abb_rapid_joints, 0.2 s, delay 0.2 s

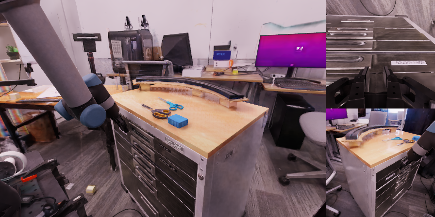R joints -172 -64 137 -186 -92 186, 472 191 -106, 40 1 -91, -2 100 0, 27. Camera 188 -482 294, 58 72 -39, 77 -64 -3
MoveAbsJ [-171.9,-63.9,136.6,-186.5,-92.4,186.5], vmax, fine, tool0;
g_MoveTo 27.0;

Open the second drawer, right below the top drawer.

MoveAbsJ [-174.4,-49.3,138.1,-206.4,-92.1,184.1], vmax, fine, tool0;
g_MoveTo 36.3;
